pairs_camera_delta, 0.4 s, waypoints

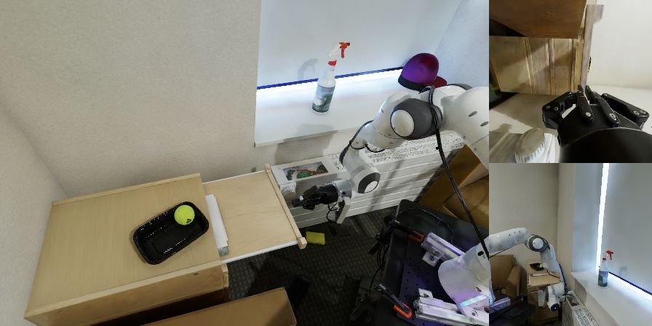R 200 156 1070, -95 22 -20, -2 -70 -71, 15. Camera 822, 1 -70 -71

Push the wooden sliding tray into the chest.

position x=-2 y=-8 z=+3 rotation rx=-0.2 ry=-0.2 rz=+2.2 grip=-1
